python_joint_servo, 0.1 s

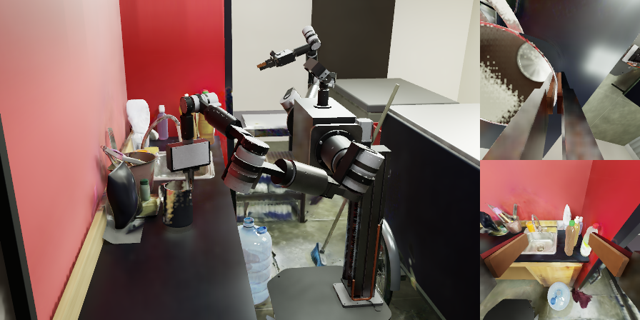R joints 140 32 -47 -115 127 93 43, 173 -534 415, 93 2 -36, 2 -100 -1, 74. L joints -25 71 3 -80 -113 100 4, 534 296 135, -1 0 -100, -92 -40 1, 3. Camera 512 1775 774, -9 -93 -34, -99 10 0
right.servo_j([2.447, 0.563, -0.827, -2.005, 2.214, 1.622, 0.759])
right.gripper.move(0.074)
left.servo_j([-0.436, 1.239, 0.048, -1.395, -1.967, 1.737, 0.075])
left.gripper.move(0.003)

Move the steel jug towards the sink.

left.servo_j([-0.421, 1.228, 0.012, -1.425, -1.956, 1.750, 0.291])
left.gripper.move(0.000)
